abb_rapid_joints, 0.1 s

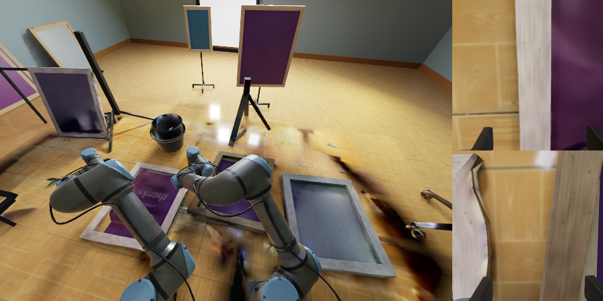R joints -50 -139 -80 -51 92 53, 644 132 112, 0 1 -100, -24 -97 -1, 87. L joints -43 -144 -69 -57 92 61, 625 701 111, -1 -1 -100, -25 -97 1, 88. Camera -59 -42 1145, 70 -2 -71, -1 -100 2
T_ROB_R: MoveAbsJ [-50.4,-138.9,-79.5,-51.4,91.6,53.2], vmax, fine, tool0;
T_ROB_R: g_MoveTo 87.3;
T_ROB_L: MoveAbsJ [-43.5,-144.2,-68.8,-57.4,91.8,60.9], vmax, fine, tool0;
T_ROB_L: g_MoveTo 87.6;

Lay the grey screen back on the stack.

T_ROB_R: MoveAbsJ [-61.6,-140.7,-76.3,-53.8,91.3,41.2], vmax, fine, tool0;
T_ROB_R: g_MoveTo 87.6;
T_ROB_L: g_MoveTo 87.2;
